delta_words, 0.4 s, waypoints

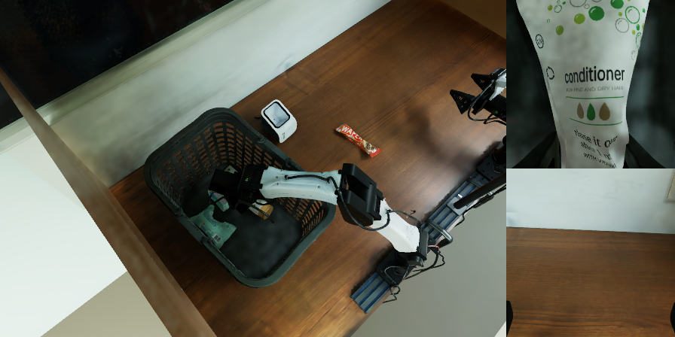R 678 841 723, -59 12 80, 80 -5 60, 100. L -35 962 388, -9 94 32, 68 -18 72, 40. Camera 1011, -1 89 45, 100 1 0

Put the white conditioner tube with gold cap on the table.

R right 0 tipaway 0 L right 12 up 52 near 18 tipaway 0 close 11
